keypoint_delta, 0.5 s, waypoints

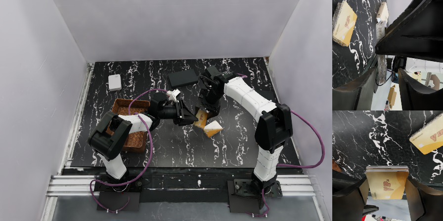R 147 828 473, -24 97 7, 93 24 -28, 54. L 103 820 441, 96 24 14, 25 -96 -8, 34. Camera 966, -2 86 51, 100 3 0

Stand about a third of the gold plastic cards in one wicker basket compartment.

R500500500513503496487497504 L509508499499505502501497499
